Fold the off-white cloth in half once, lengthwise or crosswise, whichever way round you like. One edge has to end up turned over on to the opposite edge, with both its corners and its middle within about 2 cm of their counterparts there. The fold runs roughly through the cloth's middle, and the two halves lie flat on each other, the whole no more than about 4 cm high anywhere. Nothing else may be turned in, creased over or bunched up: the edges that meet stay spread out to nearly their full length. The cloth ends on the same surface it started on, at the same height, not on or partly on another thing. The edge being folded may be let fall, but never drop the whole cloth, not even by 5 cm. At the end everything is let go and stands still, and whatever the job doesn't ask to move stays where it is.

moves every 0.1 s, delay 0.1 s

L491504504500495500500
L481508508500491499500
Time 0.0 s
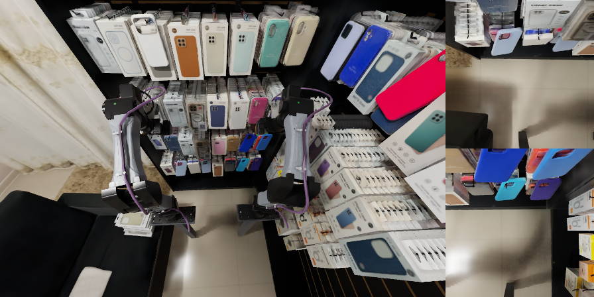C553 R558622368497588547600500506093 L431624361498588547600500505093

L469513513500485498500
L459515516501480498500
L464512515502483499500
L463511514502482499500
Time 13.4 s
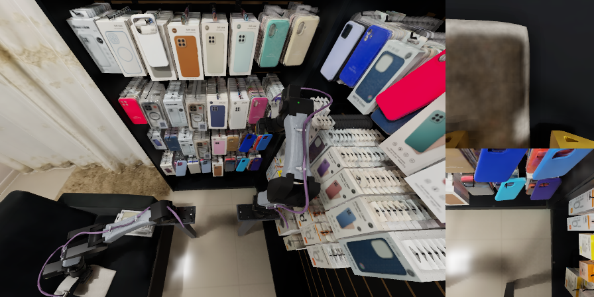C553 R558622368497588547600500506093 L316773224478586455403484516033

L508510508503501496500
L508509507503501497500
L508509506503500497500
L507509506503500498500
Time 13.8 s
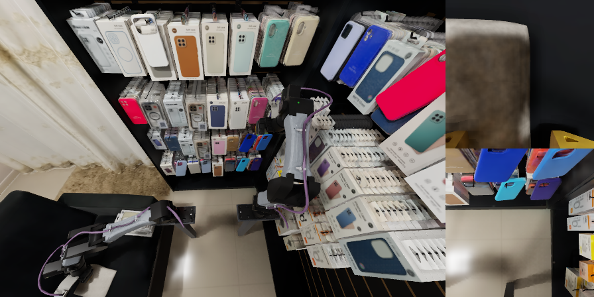C553 R558622368497588547600500506093 L317773224480587455403486517033

L504498503504500501500
L500488500504500504500
L500481499504500503500
L498474498504500503500
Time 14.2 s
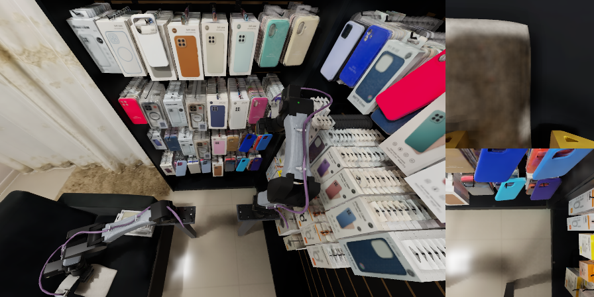C553 R558622368497588547600500506093 L318773225480587455402487518033

L494474499503500505492
L491474500502500506492
L487473500500500507495
L484473498499499509500
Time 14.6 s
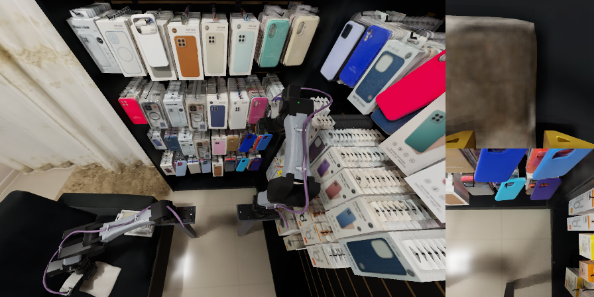C553 R558622368497588547600500506093 L323773228484590459402491518027

L482472499499499510500
L480472498499499510500
L478472496499499510500
L476471494499498511500
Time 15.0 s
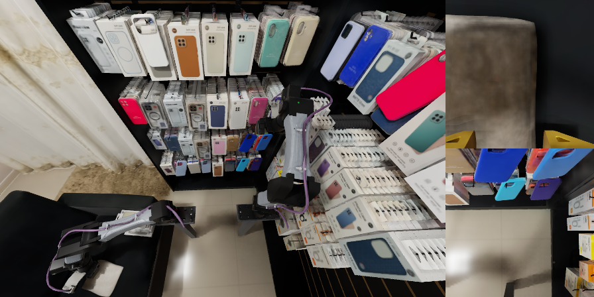C553 R558622368497588547600500506093 L325773230485590459402492518027

L476471494499498511500
L476471493499498511500
L475471493499498511500
L475472492498498510500
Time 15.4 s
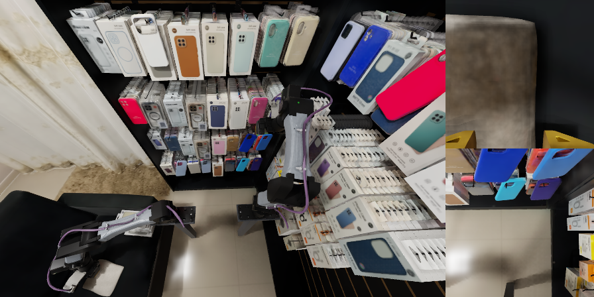C553 R558622368497588547600500506093 L326773230485590460402491518027

L476474491498499509500
L478475490497499509500
L482480491497499507500
L488488493497499505500
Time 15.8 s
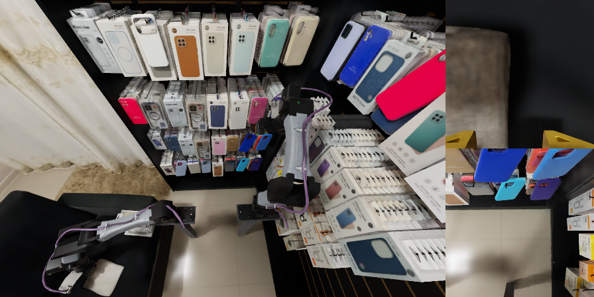C553 R558622368497588547600500506093 L321769230480590461403486518026

L496497495
L501502497
L502503498
L503503498
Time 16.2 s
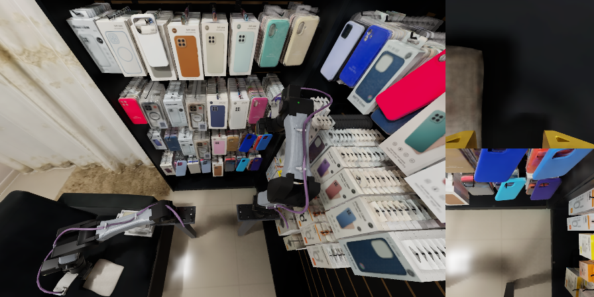C553 R558622368497588547600500506093 L319766229477588459403482517026

L503503498
L503503498
L503503499
L503503499
L503503499
L503503499
L502503500
L502503501
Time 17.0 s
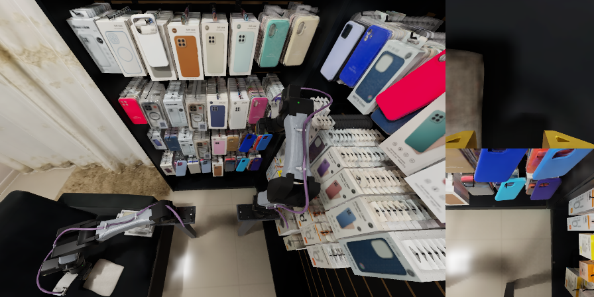C553 R558622368497588547600500506093 L319766229477588459403483517026

L502503501
L502503501
L502503501
L503500503
L505496505
L509492507
L510485509
L502478509
L492473507498500505500
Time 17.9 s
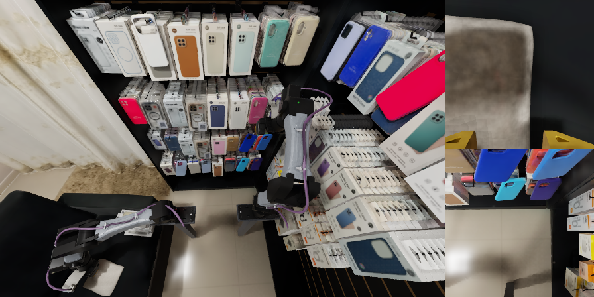C553 R558622368497588547600500506093 L327770232482590460402488517026

L487474504498500507500
L490481504498500506500
L494487504499499504500
L496489504499499503500
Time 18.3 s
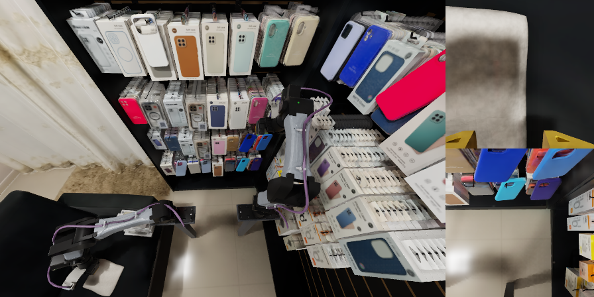C553 R558622368497588547600500506093 L326767233480589459403486518026

L495490505500499503500
L496490505500499503500
L495489503500499503500
L494488502500499503500
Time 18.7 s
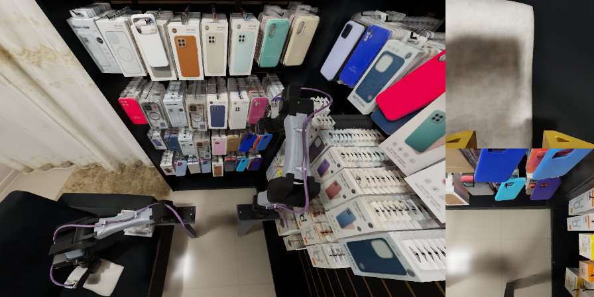C553 R558622368497588547600500506093 L327768235480589459403486518026

L493487501499499503500
L493487501
L493488501
L493489499
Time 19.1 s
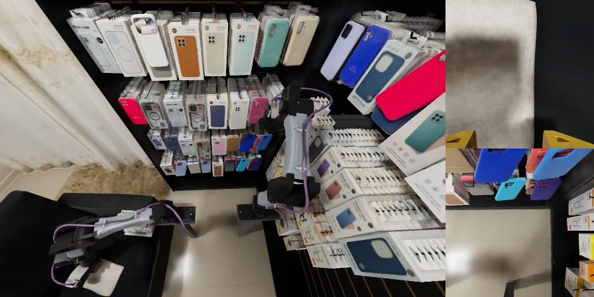C553 R558622368497588547600500506093 L327768235479589459403485517026

L495492498
L499497499
L503502500
L504503501
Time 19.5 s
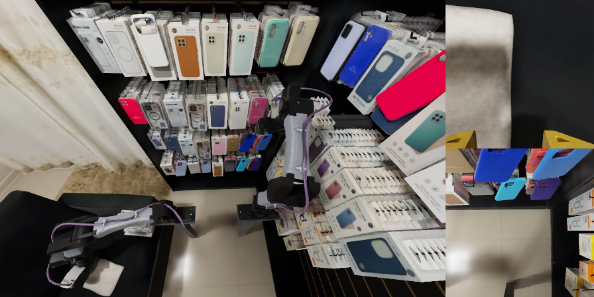C553 R558622368497588547600500506093 L325764235477588458403483517026

L503503501
L501502500
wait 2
L498509499
L496515498
L496516498
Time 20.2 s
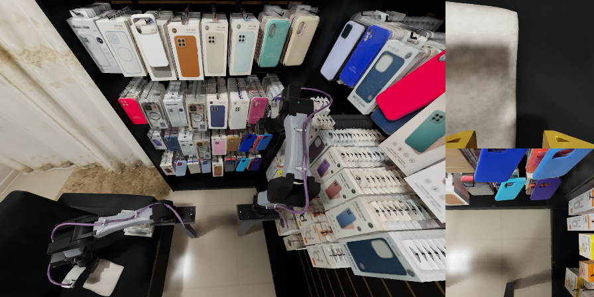C553 R558622368497588547600500506093 L324764235477588458403483517026

L503525500
L514535504502500495500
L517536505502500494500
L515533504502500495500
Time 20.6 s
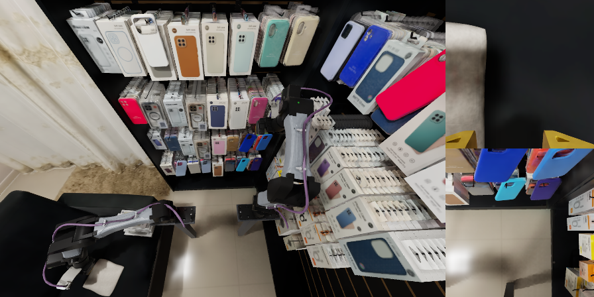C553 R558622368497588547600500506093 L321765233474586457404480517026

L511529503502500496500
L509525502502500497500
L512526503501500495500
L515528503501500493500
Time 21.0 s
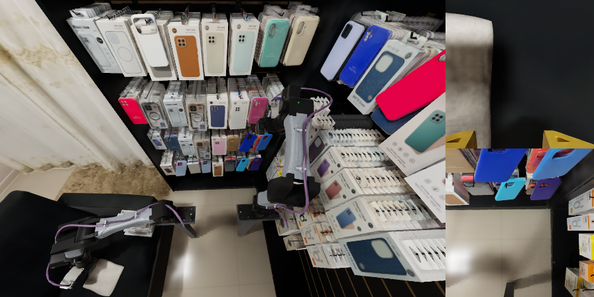C553 R558622368497588547600500506093 L321767233474587457404480517026

L515528503501500493500
L518528504502500493500
L521527505502500493500
L520526505502500493500
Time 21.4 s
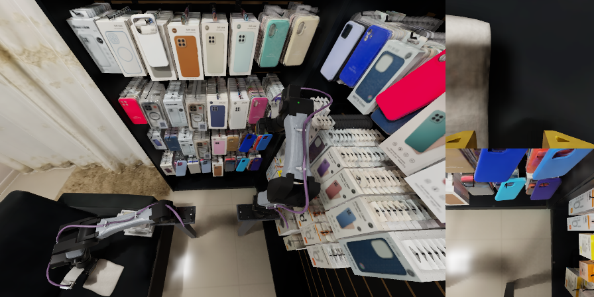C553 R558622368497588547600500506093 L320769233475586456403480517026

L520526505502500493500
L520526505502500493500
L520526505502500493500
L520526505502500493500
L517523504502501494500
L510513503501501496500
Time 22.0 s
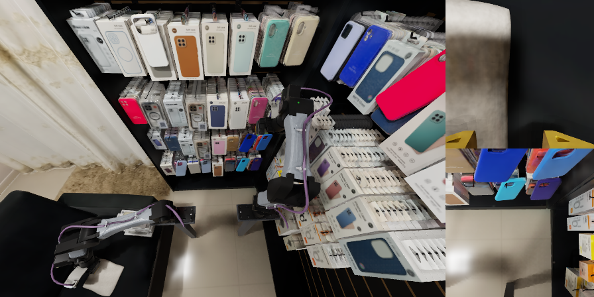C553 R558622368497588547600500506093 L323772234477587457403483517026

L506508503502501497500
L506508503502501498500
L506507503
L506507504
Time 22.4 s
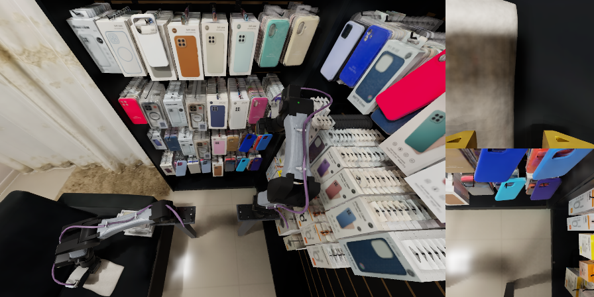C553 R558622368497588547600500506093 L324773234478588457403484517026

L506507504
L506507504501501498495
L506507504501501498495
L505507504502501498494
L505507503
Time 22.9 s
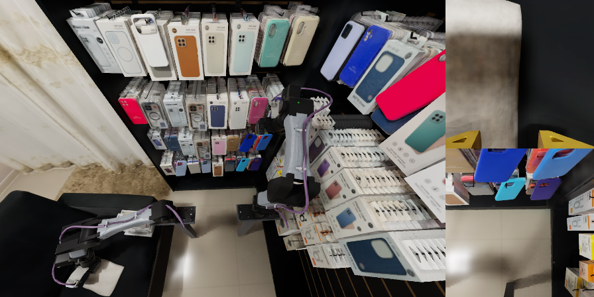C553 R558622368497588547600500506093 L324773234479588456403485517021

L504507504
L503506505
L503506505
L503506504
L503506504502501500495
L503506504502501500495
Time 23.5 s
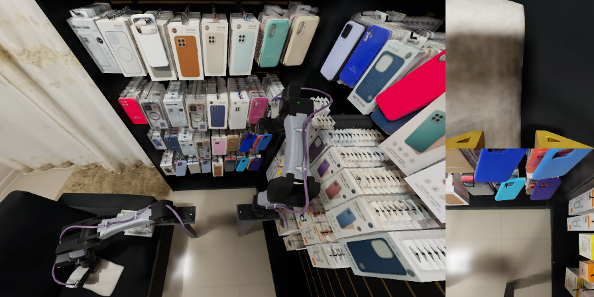C553 R558622368497588547600500506093 L324773233480588456402486516018

L502506505502502500493
L502506505502502500494
L502506505502502500495
L504506504502501499495
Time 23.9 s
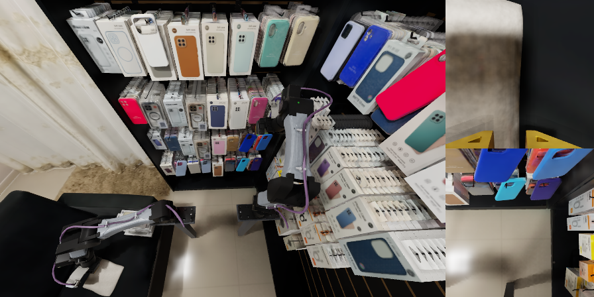C553 R558622368497588547600500506093 L324773233479587456403485517010

L505505504502501499495
L504505504502501499495
L505505504502501498495
L505505504502501498506
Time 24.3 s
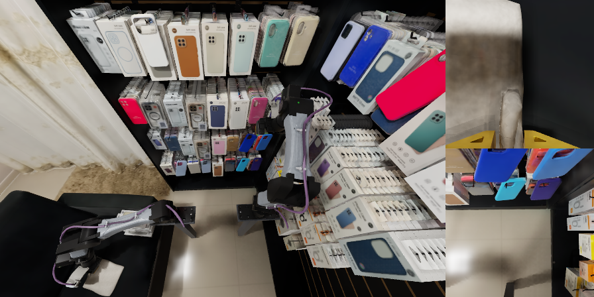C553 R558622368497588547600500506093 L324774233478587456403484517008

L505505503
L504504503
L504504503
L504504503
L503504503
L503504504
L503504503
L503504503
L502495501
L501487500
L503477499501500497500
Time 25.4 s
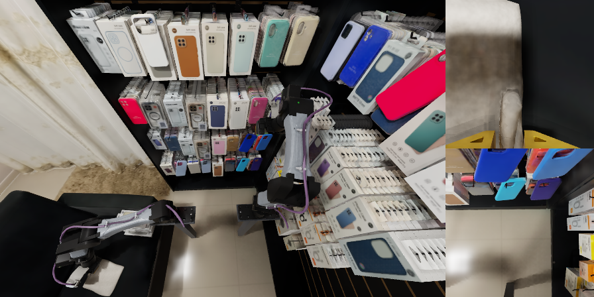C553 R558622368497588547600500506093 L324774233478587456403485517008

L505467499501500495500
L506456498500500494500
L503445495499500495500
L498435489498500498500
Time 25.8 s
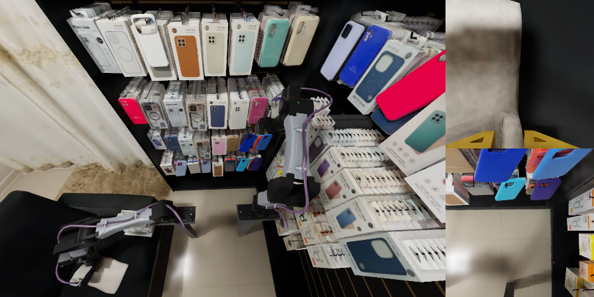C553 R558622368497588547600500506093 L331773236486590459402492518008

L490427484496500502500
L482434481495499505500
L487439479494499507500
L497444479495499507500
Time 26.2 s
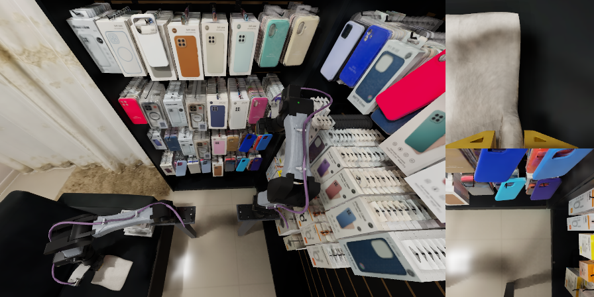C553 R558622368497588547600500506093 L336764237491592461402498519008

L500449480495499507500
L489452477494498509500
L477454476493499512500
L475455478493499512500
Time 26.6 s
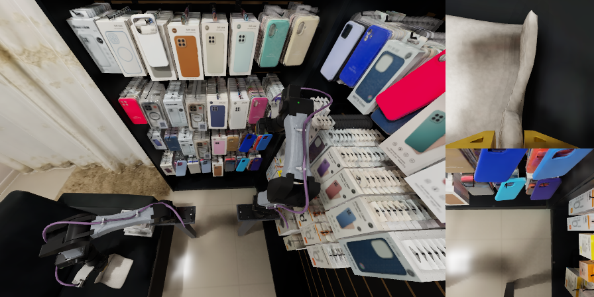C553 R558622368497588547600500506093 L345761237496593463402503518008

L477456479493499512500
L477456478493499512500
L476457478493499512500
L473458478493499512500
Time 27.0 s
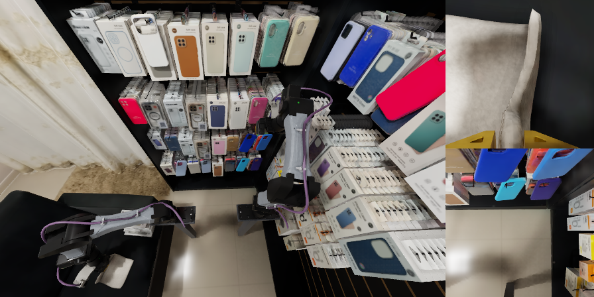C553 R558622368497588547600500506093 L347760237496593463402503519008

L471459479493499512500
L470459479493499512500
L470459479493498512500
L470459479493498511500
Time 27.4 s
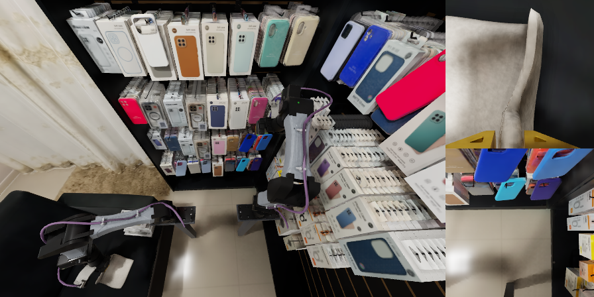C553 R558622368497588547600500506093 L348760237495593462402502519008

L470459480493498511500
L472461481494498511500
L477469484495499509500
L485480489496499505500
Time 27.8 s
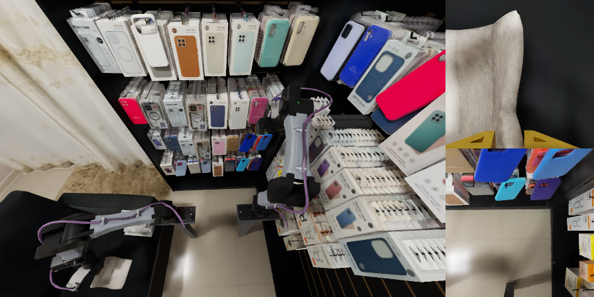C553 R558622368497588547600500506093 L343753233489591460402496518008

L493491495497499502500
L498498498
hold
hold
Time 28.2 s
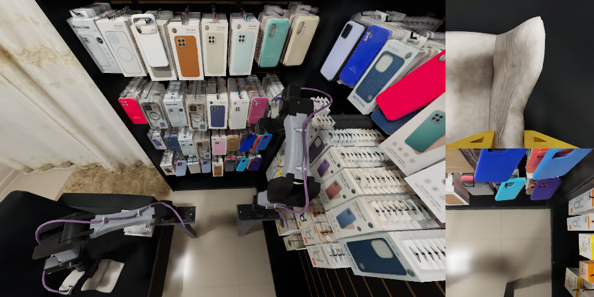C553 R558622368497588547600500506093 L340750231486590458402493517008

hold
hold
L501502502
L501502502
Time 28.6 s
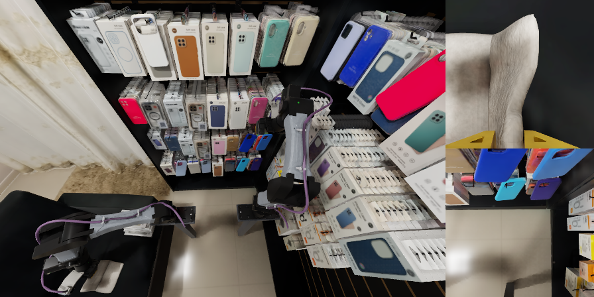C553 R558622368497588547600500506093 L340749231486589457402493517008

L501502502
L505502501
L510502500
L516502499
L520502499
L522500496
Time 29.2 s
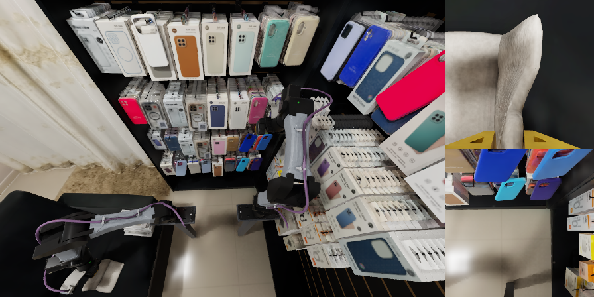C553 R558622368497588547600500506093 L342750231487589457402494517008

L519497492
L518498492
L517499493
L516502495500502503500
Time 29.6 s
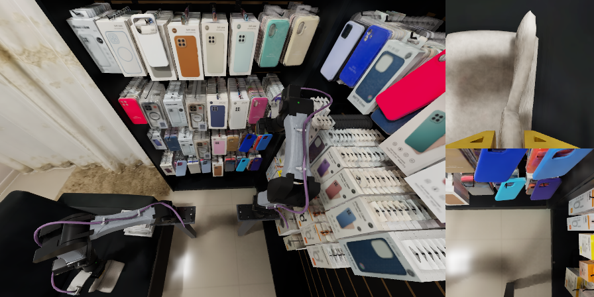C553 R558622368497588547600500506093 L349751230489589457401495516008

L516503496501502503500
L515505496501502505500
L514506496502502507500
L513507497503503514500
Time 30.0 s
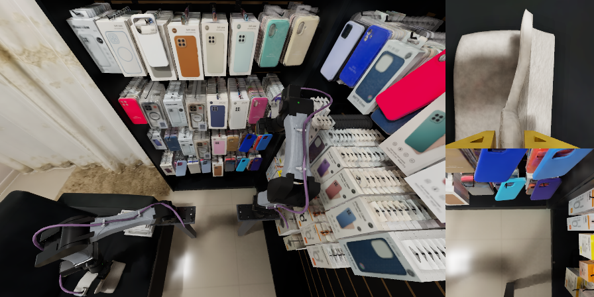C553 R558622368497588547600500506093 L355753229488589456401495516008

L511507497504503520500
L508507498505503525500
L502507497505503528500
L498507499505504530500
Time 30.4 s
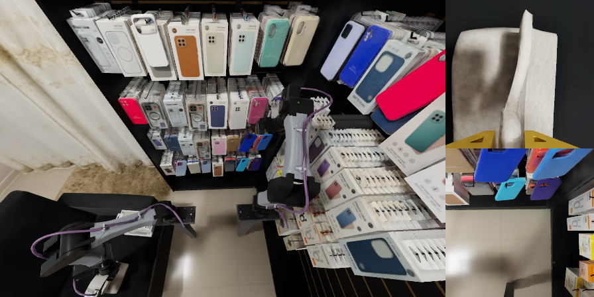C553 R558622368497588547600500506093 L362755227476588458403480513008

L501512503505505530500
L506515508506506529500
L506514509506506530500
L503509509505506530500
